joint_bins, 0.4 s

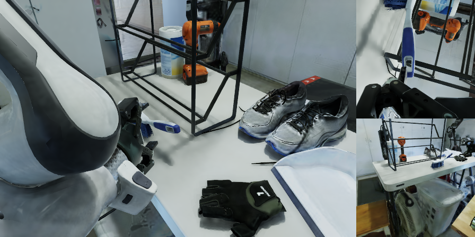R joints -35 0 -26 -150 84 97 -73, 405 -214 142, 86 49 -17, 3 27 96, 89. Camera 150 -590 437, 57 63 -53, 73 -68 -3

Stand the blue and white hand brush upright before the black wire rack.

126 128 130 128 128 128 128 255
